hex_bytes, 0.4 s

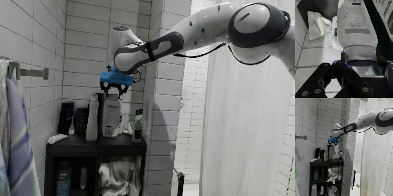R -171 68 842, -14 82 55, -98 -5 -17, 56. Camera 289, 1 7 100, 100 -9 0

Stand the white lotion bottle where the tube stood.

7FE8027F9800800800CFE
